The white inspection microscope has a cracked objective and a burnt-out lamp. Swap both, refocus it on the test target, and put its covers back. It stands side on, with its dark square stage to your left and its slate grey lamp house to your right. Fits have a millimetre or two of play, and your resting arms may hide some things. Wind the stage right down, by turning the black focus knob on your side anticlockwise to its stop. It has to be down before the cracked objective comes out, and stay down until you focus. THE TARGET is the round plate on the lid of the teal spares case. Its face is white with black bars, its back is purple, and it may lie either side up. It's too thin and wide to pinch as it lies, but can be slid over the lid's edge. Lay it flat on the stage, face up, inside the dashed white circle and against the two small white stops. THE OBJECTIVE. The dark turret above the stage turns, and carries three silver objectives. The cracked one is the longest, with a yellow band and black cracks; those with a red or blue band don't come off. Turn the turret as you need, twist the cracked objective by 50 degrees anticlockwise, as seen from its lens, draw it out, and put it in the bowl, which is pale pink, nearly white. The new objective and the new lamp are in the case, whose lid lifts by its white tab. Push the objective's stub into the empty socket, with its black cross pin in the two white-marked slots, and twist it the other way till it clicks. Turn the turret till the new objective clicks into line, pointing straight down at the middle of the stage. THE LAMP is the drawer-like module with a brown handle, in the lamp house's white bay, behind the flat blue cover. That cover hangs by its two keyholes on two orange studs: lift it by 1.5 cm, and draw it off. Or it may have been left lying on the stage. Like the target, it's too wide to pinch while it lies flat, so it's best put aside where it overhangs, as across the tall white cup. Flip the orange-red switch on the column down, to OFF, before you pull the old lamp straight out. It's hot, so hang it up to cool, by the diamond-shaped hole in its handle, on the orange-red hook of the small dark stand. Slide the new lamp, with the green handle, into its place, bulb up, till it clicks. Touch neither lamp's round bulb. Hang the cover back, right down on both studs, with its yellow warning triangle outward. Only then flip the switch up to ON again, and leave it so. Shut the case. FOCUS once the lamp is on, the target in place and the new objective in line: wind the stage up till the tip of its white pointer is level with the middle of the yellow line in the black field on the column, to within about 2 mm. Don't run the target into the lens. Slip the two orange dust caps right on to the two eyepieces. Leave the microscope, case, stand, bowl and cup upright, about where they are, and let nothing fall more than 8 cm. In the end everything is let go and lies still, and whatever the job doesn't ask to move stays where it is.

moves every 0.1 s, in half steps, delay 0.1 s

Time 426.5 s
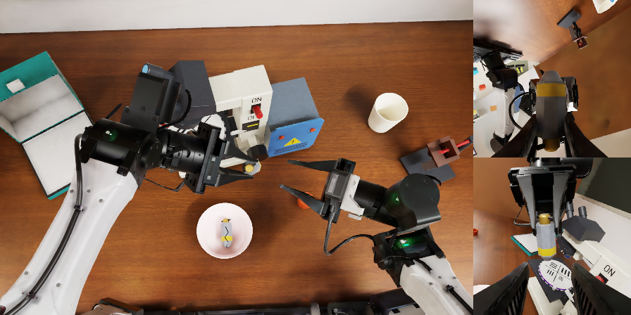C568 R520653303404497529528462588040 L508650304588547498526455586024

R502506488500492500500 L518498487487504492490
R500506488498492500500 L512500488489502494490
R500508490 L512500488491504495490
R501508492 L510502486491504495490
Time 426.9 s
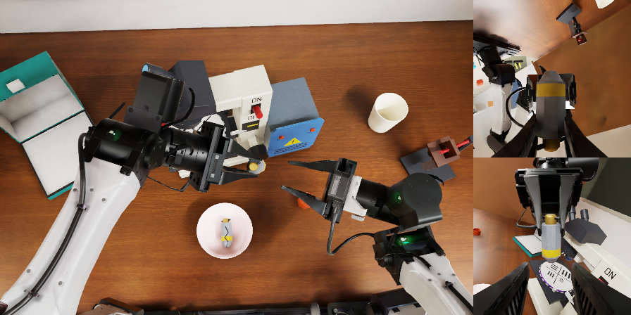C568 R520653302404497526525461589040 L509649304589545497524457587024

R503506491 L510504486491504497490
R501504494 L508504489493502497490
R501502496 L505506493494502499490
L501508494
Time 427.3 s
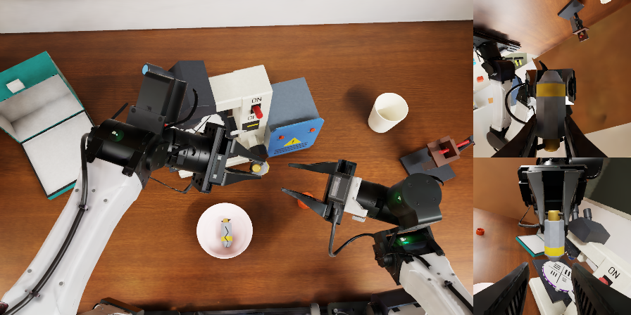C568 R520654301403497524524462589040 L510649303590543495525458587024

L499506496
L499508496
L500506498
L500504500
